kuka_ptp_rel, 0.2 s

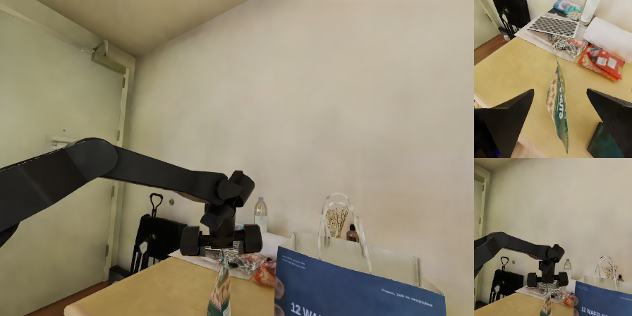R joints -13 113 100 -41 -25 -32, 511 -49 191, 63 28 -72, 44 -90 4, 86. Camera 72 -258 398, 92 37 9, 37 -93 3

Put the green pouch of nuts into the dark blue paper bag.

PTP_REL {A1 0.02, A2 0.47, A3 0.06, A4 0.28, A5 -0.22, A6 -0.32}
